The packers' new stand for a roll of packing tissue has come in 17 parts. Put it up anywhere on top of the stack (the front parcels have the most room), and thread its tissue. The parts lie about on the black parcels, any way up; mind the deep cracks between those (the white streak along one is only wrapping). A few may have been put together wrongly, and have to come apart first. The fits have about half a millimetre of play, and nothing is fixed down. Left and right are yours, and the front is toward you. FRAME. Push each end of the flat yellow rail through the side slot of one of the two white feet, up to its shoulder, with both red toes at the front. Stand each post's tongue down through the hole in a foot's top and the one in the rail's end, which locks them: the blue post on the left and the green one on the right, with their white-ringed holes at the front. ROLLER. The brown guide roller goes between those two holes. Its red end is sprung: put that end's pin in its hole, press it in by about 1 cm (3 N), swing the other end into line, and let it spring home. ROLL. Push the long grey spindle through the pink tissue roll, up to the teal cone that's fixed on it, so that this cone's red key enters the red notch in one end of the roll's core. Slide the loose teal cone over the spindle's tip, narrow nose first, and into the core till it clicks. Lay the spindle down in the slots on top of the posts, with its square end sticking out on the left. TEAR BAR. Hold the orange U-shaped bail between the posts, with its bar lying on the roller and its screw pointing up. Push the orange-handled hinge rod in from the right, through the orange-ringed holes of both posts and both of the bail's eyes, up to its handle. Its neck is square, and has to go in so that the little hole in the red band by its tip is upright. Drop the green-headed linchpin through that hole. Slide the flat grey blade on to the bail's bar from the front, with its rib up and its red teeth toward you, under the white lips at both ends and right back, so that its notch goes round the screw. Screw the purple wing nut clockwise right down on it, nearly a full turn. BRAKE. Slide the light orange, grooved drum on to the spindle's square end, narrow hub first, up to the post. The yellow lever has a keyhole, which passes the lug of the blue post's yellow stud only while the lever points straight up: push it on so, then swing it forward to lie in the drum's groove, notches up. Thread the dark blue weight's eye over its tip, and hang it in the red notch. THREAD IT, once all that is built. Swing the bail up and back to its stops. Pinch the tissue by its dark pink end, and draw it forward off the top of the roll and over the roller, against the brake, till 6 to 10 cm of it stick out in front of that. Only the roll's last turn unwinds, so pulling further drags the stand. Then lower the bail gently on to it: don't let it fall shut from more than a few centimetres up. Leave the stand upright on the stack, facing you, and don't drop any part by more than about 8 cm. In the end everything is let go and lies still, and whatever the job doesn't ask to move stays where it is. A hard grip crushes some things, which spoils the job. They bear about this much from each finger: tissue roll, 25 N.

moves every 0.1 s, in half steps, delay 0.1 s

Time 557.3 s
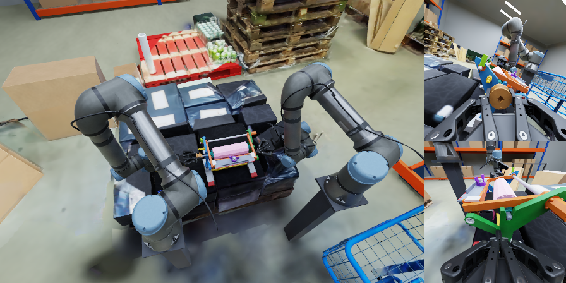C553 R557758424415550482480500598000 L480745413598501521519461410047

L508500502
L506500502
L506500500
L508500500
L508500500
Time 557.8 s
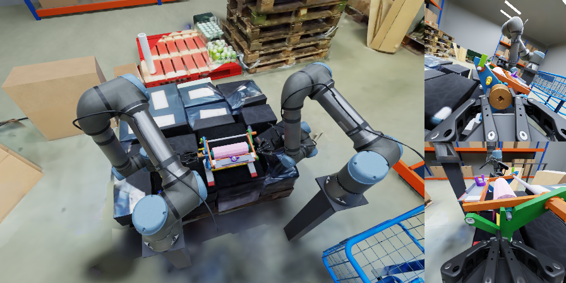C553 R557758424415550482480500598000 L482745413598501521519461410047

L506500502
L506500502
L504500501
L506500502
L504500501
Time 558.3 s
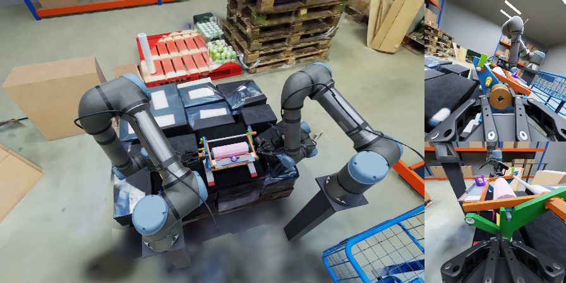C553 R557758424415550482480500598000 L483745414598501521519461410047

L506500502
L506500500
L506500500
L504500499
L504500501
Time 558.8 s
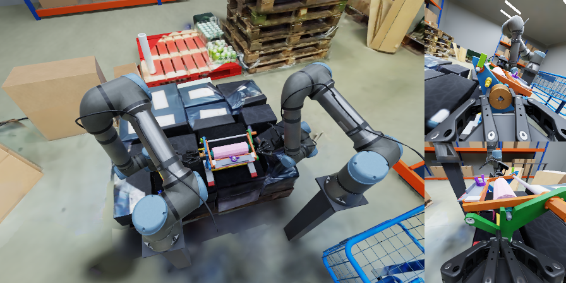C553 R557758424415550482480500598000 L485745414598501521519461410047

L506500502
L506500502
hold
hold
hold
